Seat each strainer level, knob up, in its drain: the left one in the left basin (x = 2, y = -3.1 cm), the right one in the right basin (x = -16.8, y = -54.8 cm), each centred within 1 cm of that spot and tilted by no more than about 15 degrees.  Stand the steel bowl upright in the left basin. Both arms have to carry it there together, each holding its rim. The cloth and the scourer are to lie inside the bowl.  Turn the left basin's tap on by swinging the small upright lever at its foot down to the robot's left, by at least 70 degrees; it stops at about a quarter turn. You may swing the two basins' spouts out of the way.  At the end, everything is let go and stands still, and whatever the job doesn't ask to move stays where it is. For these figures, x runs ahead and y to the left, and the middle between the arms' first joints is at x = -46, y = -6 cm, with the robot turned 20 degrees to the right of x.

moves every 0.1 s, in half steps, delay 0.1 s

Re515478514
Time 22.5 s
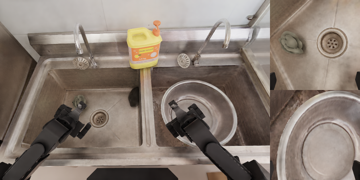C561 R544653304499582557579466550099e606630230 L433652306506581558578533447099e371634229

R500496503e528454529 L503502497
R505494503e535434538 L503502497
R510490505e534432540 L503502497
R504490502e528434539
R502490499e524434540
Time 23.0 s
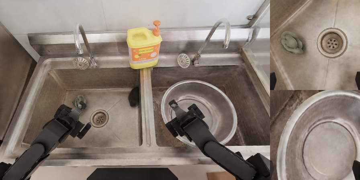C561 R544654305500582557581467549099e610621236 L433652306506581558578533447099e371634229

R503490500e523426546
R508494501e519420550
R509500498e516418552
R510502497e510418552
R510500497e504416554
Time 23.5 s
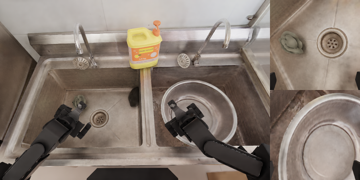C561 R543652305498582557579466551099e613608246 L433652306506581558578533447099e371634229

R513500500e500414555
R511502498e495412559
R513502500e489406564
R513500500e482402568
R513500500
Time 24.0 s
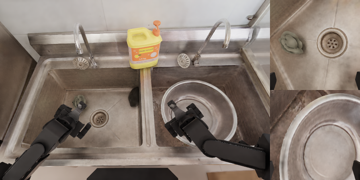C561 R543652305498582557579466551099e613596255 L433652306506581558578533447099e371634229

R514500498
R513502500e491454529
R513502500e491456529
R512496505
R510498502
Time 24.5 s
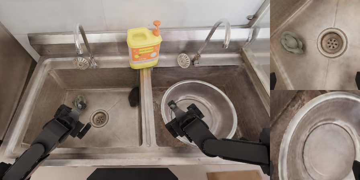C561 R543652304498582557579466552099e612589259 L433652306506581558578533447099e371634229

R510500502
R507500499
R504502499
R502504499
hold
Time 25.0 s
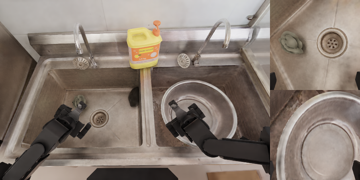C561 R544652304500582558579465550099e612587261 L433652306506581558578533447099e371634229

hold
hold
hold
hold
hold
R529502504498508501460 L494496500507508499460
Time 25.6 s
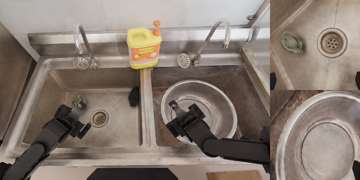C561 R545652304500582558579465550099e612587260 L433652306506581558578533447099e370633229

R559504507495516504460 L487492500514516498460
R590504513497524503460 L474496494514518501460
R571500515502518499480 L479498491507510502460
R568506515499518498500 L488496495506510500473
R573510511497520503500 L494490502511518498489
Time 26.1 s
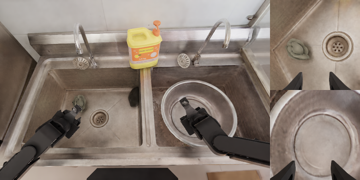C561 R554653305501584555585470544044e617583253 L431651307514574566571539442027e364627225

R601508514497526500500 L482494500511520501500e463450482
R577506510497520497500 L479500500507510502500e472462489
R569506512499518498500 L482504507503510503500
R573508511497520503500 L492506515506518500500
R603508512497526500500 L485502523507520502500
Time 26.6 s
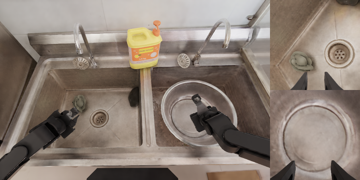C561 R566654307504586551591475534044e620580246 L431648307526567569562543434021e359620223

R580506511499520498500 L479502518504510505500
R573508509499518498500 L493500535497510503500
R573510509496520501500 L512504548493518501500
R603510509494526500500 L508496574496518501500
R580506511499518498500 L505502549494508500500
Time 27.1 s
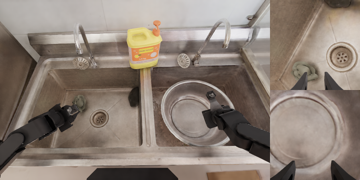C561 R581656308508588547595479522044e623577240 L431648314536568563548544424021e358616229

R576508512499518498500 L512512548489502502500
R574516510496518501500 L526518552479506503500
R597518515494522500500 L537506577479508503500
R582512509496518498500 L519500560487502503500
R580514511497518497500 L514508556485500505500
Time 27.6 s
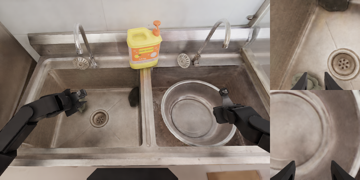C561 R595659311511590542598482512044e624576237 L437649327539576552542535416021e365618246

R576524512494516500500 L523518554478506505500
R592530516493520498500 L532510578478506505500
R571522513496516498500 L521500558486502502500
R560524517497512500500 L503504556488500505500
R554534520494510502500 L494506561484504509500
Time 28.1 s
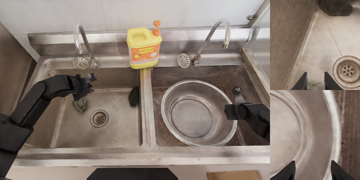C561 R610664314515592537599484502044e624576237 L442650340538584538536525410021e375615263

R573540524493514501500 L498498584482502510500
R558528516494512500500 L506488566491502505500
R538512507499510496500 L485492553495500507500
R513506502 L463496550496502511500
R503506500 L452488567496500514500
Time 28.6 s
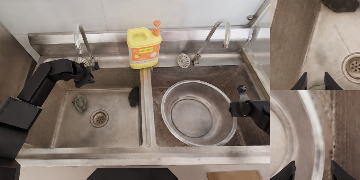C561 R619669317516593533599485496044e623578240 L441649352533590528529519406021e383608276

R501506502 L475476553500500506500
R501504502 L471478543502500506500
R501504502 L450486537506504510500
R503502503 L440482541506500510500
R504502502 L459472535505498506500
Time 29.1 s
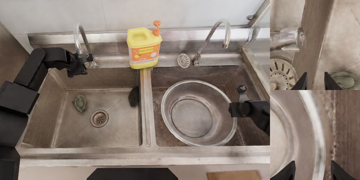C561 R619670317516593533599485496044e623578240 L431645364527591530524524406021e387598283

L465476527505500506500
L469488522505502506500
L470488520505500506500
L473486518504500505500
L478488514504500505500
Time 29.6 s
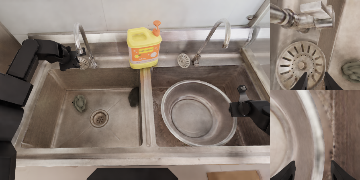C561 R619670317516593533599485496044e623579240 L424640370524591535521530407021e387591285

L479490513
L482492510503500503500
L481492511
L484492509501500504500
L482492510
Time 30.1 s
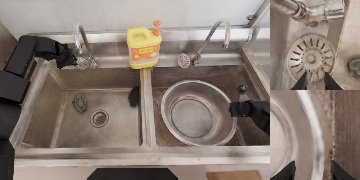C561 R619670317516593533599485496044e623579240 L420638372522590537520533408021e387588286

L488494508
L493496504
hold
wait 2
Le497470503
Le497440505
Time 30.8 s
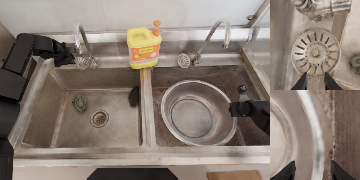C561 R619670317516593533599485496044e623579240 L419637373522590537520533408021e387585286

L487498500501502507500e500424506
L480496498e500422503
L493498498e507434505
L508492503
L511482507505498490500
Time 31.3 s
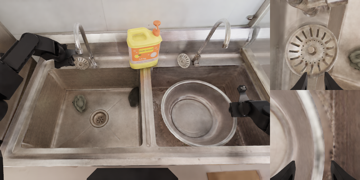C561 R619670317516593533599485496044e623579240 L418639372518592535516532407021e389574288

L504486507503496492500
L500492503
L494500502
L494506500
L493508498
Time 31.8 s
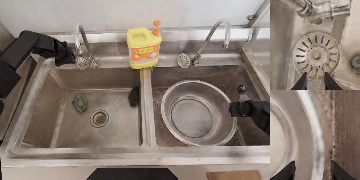C561 R619670317516593533599485496044e623579240 L419636373521590537518534408021e389571288

L494502500
hold
hold
hold
hold
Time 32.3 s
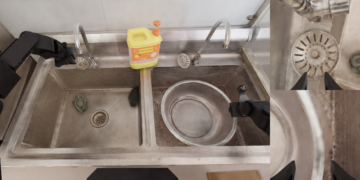C561 R619670317516593533599485496044e622579241 L419637373521591537518533407021e390570289

hold
R501522507 L509518511497500497500
R503542513 L518534518493500495500
R502538509 L517536517493498501500
R507532505 L522534513
R512526505 L510538505496500501500
R513530502 L498542501494498502500
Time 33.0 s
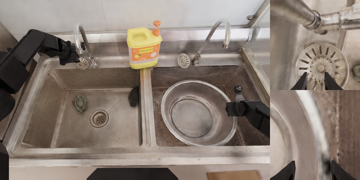C561 R620676320516593534599485496044e621583245 L423640377525590536520531407021e397571292

R506520500 L502532499494500502500
R506518498 L509526498
R504518499 L510524499
R504522499 L507528499
R503520500 L506530498
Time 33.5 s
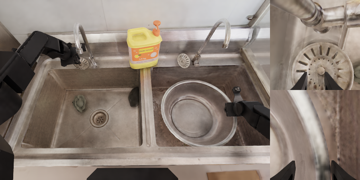C561 R621680322516593534599485496045e619585247 L422643378525590535521530407021e400572294

R506518498 L507530496
R506518498 L509528498
R505514496 L507524496
R503510495 L506520495
R502506493 L506518495
